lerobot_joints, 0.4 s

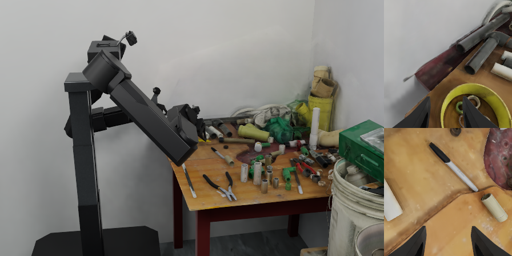R joints -46 25 85 -114 -28 -27 73, 368 0 96, 49 27 -83, 79 -54 29, 47. L joints -26 -1 0 127 -11 46 -40, 241 351 110, 63 65 -41, 72 -69 0, 34. Camera 84 -1758 797, 13 93 -34, 99 -14 0
{"right_j1.pos": -46.2, "right_j2.pos": 25.0, "right_j3.pos": 84.6, "right_j4.pos": -113.9, "right_j5.pos": -27.6, "right_j6.pos": -27.3, "right_j7.pos": 72.9, "right_grip.pos": 47, "left_j1.pos": -26.2, "left_j2.pos": -0.6, "left_j3.pos": -0.3, "left_j4.pos": 127.1, "left_j5.pos": -10.8, "left_j6.pos": 45.7, "left_j7.pos": -40.1, "left_grip.pos": 34}

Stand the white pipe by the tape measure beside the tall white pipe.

{"right_j1.pos": -58.3, "right_j2.pos": 7.4, "right_j3.pos": 90.4, "right_j4.pos": -101.3, "right_j5.pos": -45.3, "right_j6.pos": -17.7, "right_j7.pos": 89.4, "right_grip.pos": 48, "left_j1.pos": -26.2, "left_j2.pos": -0.6, "left_j3.pos": -0.3, "left_j4.pos": 127.1, "left_j5.pos": -10.8, "left_j6.pos": 45.7, "left_j7.pos": -40.1, "left_grip.pos": 33}
